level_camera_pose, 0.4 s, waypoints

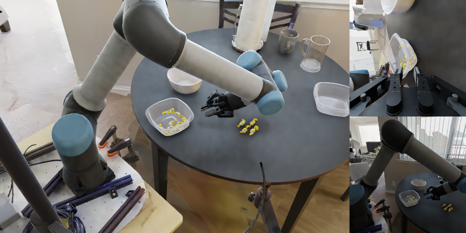R 125 816 841, -78 61 16, 60 79 -12, 26. Camera 916, 0 71 70, 100 0 0
R531704460422561516560579488026

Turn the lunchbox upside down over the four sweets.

R525713461405527518526596495026
